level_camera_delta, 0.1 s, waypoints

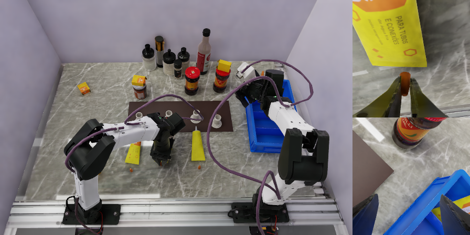R 273 804 636, -44 48 75, 69 -35 63, 64. L -57 930 373, 3 100 3, 97 -3 -25, 12. Camera 957, 0 85 53, 100 0 0

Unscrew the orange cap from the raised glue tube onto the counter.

R563481541513542531495 L496511490497501502488
